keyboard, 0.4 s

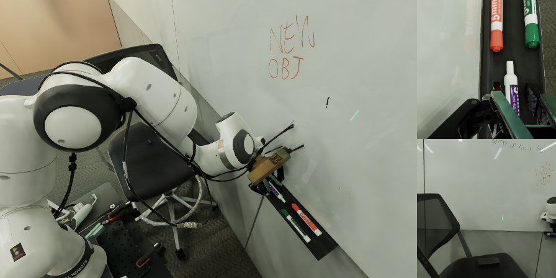R 246 684 406, 57 77 -30, -79 42 -45, 30. Camera 812, 0 71 70, 100 0 0

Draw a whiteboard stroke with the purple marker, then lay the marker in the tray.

> a28 r55 w8 x1
